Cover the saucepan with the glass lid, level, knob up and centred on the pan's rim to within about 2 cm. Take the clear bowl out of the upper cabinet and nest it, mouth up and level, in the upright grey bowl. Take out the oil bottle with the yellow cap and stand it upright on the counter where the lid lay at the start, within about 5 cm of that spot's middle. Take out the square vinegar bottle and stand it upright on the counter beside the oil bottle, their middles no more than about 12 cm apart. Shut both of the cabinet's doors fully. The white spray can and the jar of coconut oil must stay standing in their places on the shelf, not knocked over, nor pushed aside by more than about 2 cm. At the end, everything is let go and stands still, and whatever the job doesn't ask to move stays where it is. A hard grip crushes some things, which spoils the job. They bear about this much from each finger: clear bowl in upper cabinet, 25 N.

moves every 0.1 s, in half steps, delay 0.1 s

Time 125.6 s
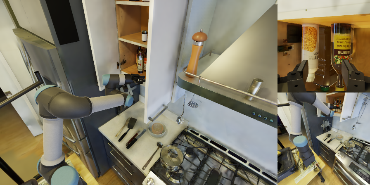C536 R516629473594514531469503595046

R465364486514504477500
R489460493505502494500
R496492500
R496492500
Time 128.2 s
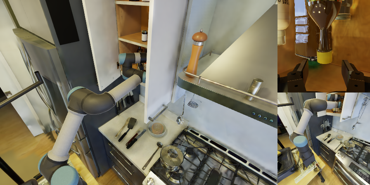C536 R546598499597505522478500597046

R508512501
R508512501
R508514501
R508514501
R504510502
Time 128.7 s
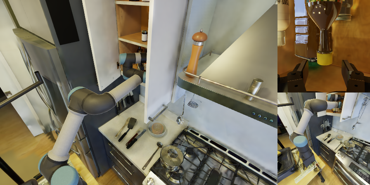C536 R546599499597505522478500597046

R502506502
R502504502
hold
hold
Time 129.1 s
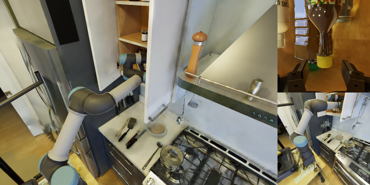C536 R547600499597505522478500598046

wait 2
R518500506
R559500516
R592504521
R587504515
R546504507
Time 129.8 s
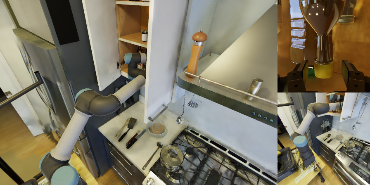C536 R557600502597505522478500598046

R514500501
hold
hold
hold
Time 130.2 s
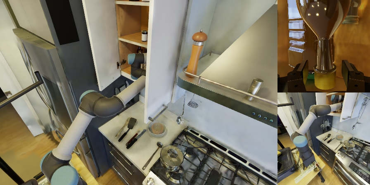C536 R561600503597505522478500598046

R500500500500500500460
R500500500500500500460
R500500500500500500460
R500500500500500500472
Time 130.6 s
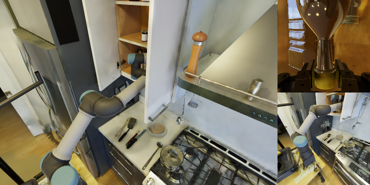C536 R561600503597505522478500598027

R500500500500500500473
R500500500500500500473
R500494500500500500473
R500486500
R498482500
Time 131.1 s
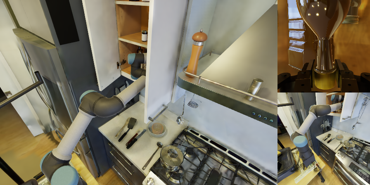C536 R561600503597505522478500598027

R498486500
R498492498
R498494500
R498496500
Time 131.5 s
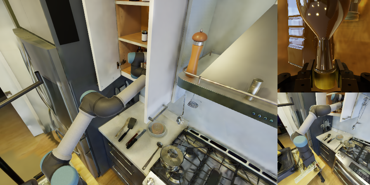C536 R561599503597506522478501598027

R498492498
R498494498
R498494498
R498494498
R498494498
R498494498
R498496498
R498496500
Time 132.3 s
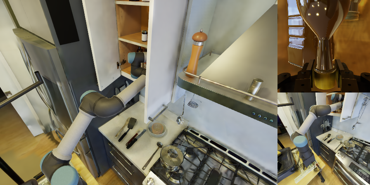C536 R561598503597505522478500598027

hold
hold
hold
hold
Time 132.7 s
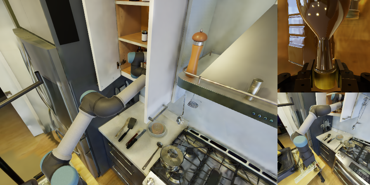C536 R561598503597505522478500598027

R492500501
R468498503
R433494503500496498490
R398492500500494496490
R368492493500494496490
R347494481502494496490
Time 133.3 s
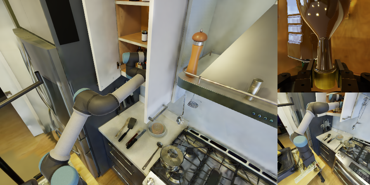C536 R548598503597504524476501597027

R335498465502494496490
R332504451502494496490
R339510440500494496490
R354514435500494496490
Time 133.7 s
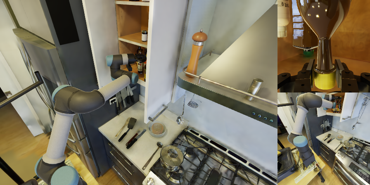C536 R519598496596502528472500596027

R376516435
R403516444502498498490
R439512462
R474506483
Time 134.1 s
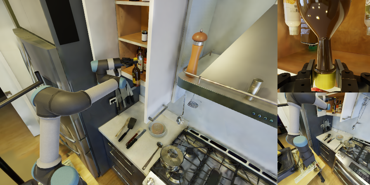C536 R498601485595500530470500595027

R494500497
hold
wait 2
R504520504500498500490
R515576516498496500490
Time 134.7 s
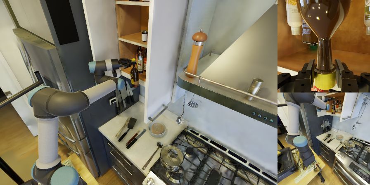C536 R496601484595499530470500595027

R526652525498492502490
R536720526498490504490
R533756511497488506490
R525762492495488506490
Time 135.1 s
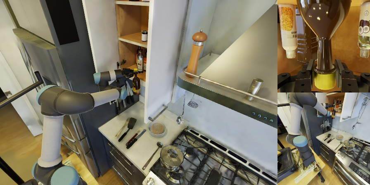C536 R500628487594500535465500594027

R513738475495490506490
R505692468497492506490
R503626474498494504490
R501562486
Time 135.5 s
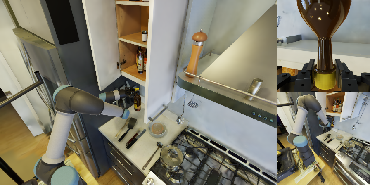C536 R502667484591504541459500591027

R502522496
R502510500
R502510500
R502510500
R502510500
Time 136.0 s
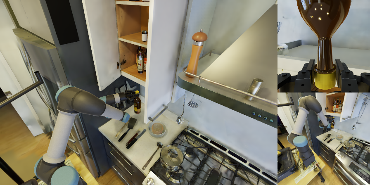C536 R502671483591504542458500591027

R502508500
R502504500
hold
hold
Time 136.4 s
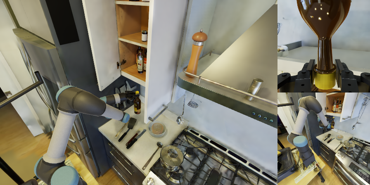C536 R502672483591504542458500591027

hold
R507510513
R522538546500494500490
R543582593500488502490
R559626631500482502490
R566660645500480500490
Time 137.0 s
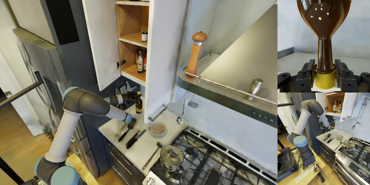C536 R507681493589505546454500589027

R564684641500478500490
R554692624500478500490
R543682597500480500490
R527652567500484500490
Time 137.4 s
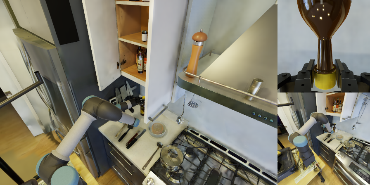C536 R517714518582506558442500582027

R516598538500488500490
R506542517
R502508504
hold
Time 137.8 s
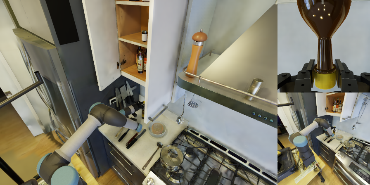C536 R520731524578506563437500578027

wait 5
R500514502
R500542502
R500556500
R500538500
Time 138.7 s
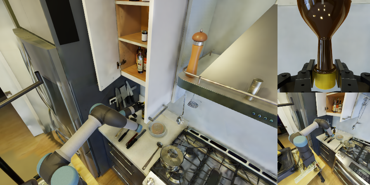C536 R520737525578506563437500578027

R498512500
hold
hold
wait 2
R500500500500500500533
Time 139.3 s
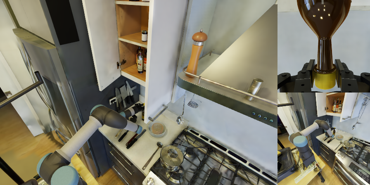C536 R520738524578505563437500578027

R498500500500500500533
R498500500500500500533
R498500500500500500523
R500500500500500500511
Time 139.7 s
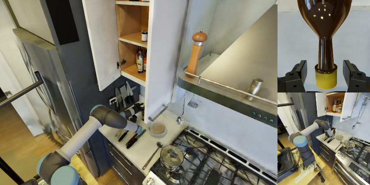C536 R520738524578505563437500578054

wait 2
R498490500
R496462500502498500500
R488418499502496498500
R480372494504494496500
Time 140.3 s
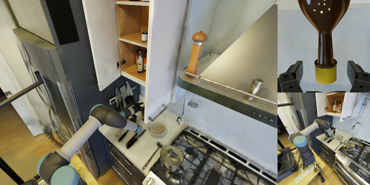C536 R520735524577505563437500577060

R472334483504492496500
R461308472506488497500
R448288457507486495500
R434280439509486493500
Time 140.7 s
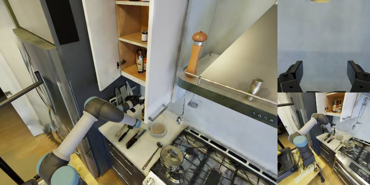C536 R514706521573502568432499573060

R422278420509488493500
R409288403509488493500
R402302390507486493500
R395324381507486493500
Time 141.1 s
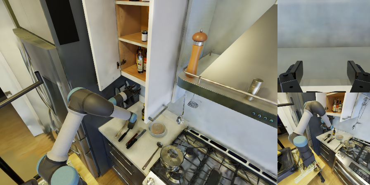C536 R499668506567496574426499567060

R395348379507486495500
R397376381507488495500
R406400390505490494500
R421426406505492494500
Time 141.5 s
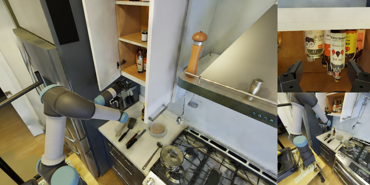C536 R480642485561490579421499561060

R441448428504494496500
R464470456
R486486481
R497496494
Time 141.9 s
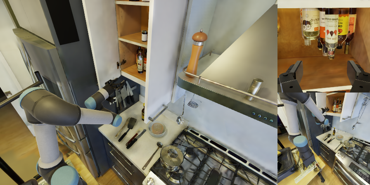C536 R469633473558487581419500558060

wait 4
R505496507
R518490526498500502500
R533480556494498501500
R548468583492496503500
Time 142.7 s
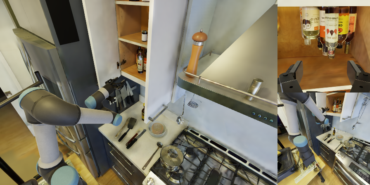C536 R471631476558488581418500558060

R560458604489496505500
R571450618489496507500
R574444624487494509500
R572440624487494509500
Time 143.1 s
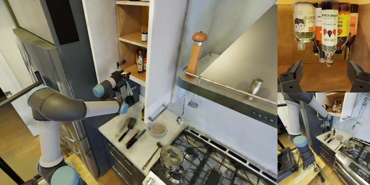C536 R481623494556495583417501556060

R567436615487494509500
R562436605487494509500
R553440592487494509500
R546446579489496507500
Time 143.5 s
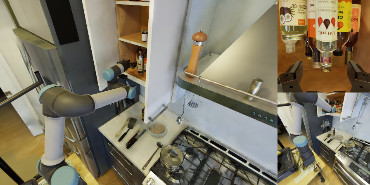C536 R494609516552507585414500552060

R536456562491496505500
R526468545493496505500
R515484528496498504500
R511496513
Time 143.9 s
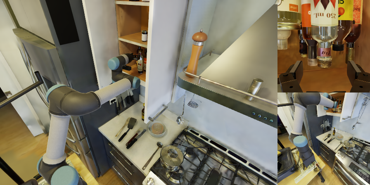C536 R498602524550511586413500550060

R508504505
R504506502
R504506504
R504506504
R502504502
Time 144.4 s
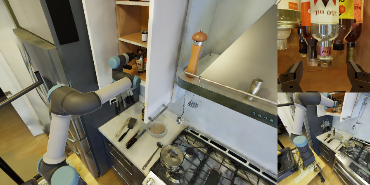C536 R499602525550512586414500550060

hold
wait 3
R507500511
R521498534
R536498562
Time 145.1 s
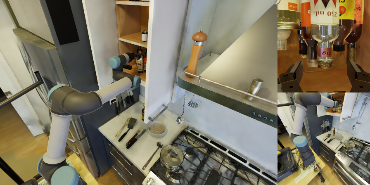C536 R500602527550512586414500550060

R543500577
R539502572
R527504551
R512502525
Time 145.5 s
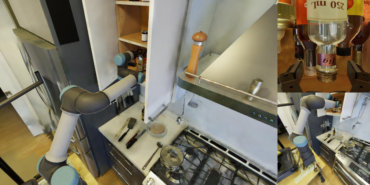C536 R508602539550512586414500550060

R499502508
R496500502
R496500502
R496498502
R496498502
hold
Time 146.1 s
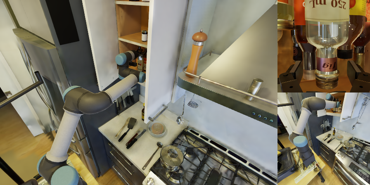C536 R509603541550512586414500550060

hold
hold
R500498500500500500460
R500498500500500500460
R500500500500500500460
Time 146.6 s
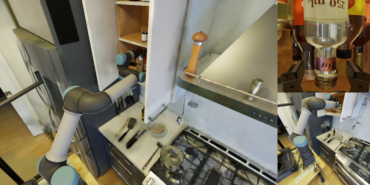C536 R508603541550512586414500550049

R500500500500500500460
R500500500500500500470
R500500500500500500470
R500492500500500500470
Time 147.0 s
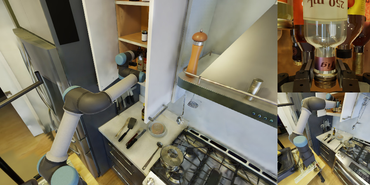C536 R508603541550512586414500550030

R500480500
R500474500
R500482500
R500492500
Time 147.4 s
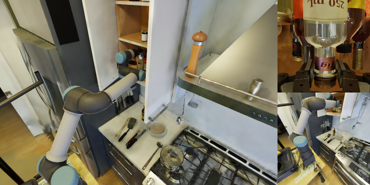C536 R508600541550512586414500550030

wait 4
R497496494
R484492478
R468484457
R451476431
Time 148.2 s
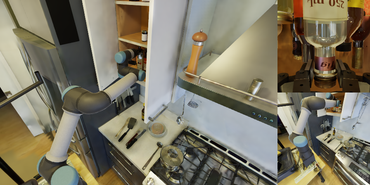C536 R507600539550513586414500550030

R437472409
R424476392
R417482383502502500490
R416490379
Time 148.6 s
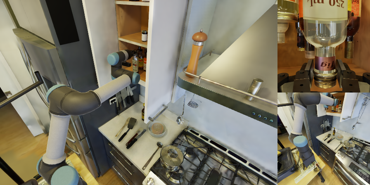C536 R496597523550513586414500550030

R419498381
R428504392
R442506414500502498490
R463502444
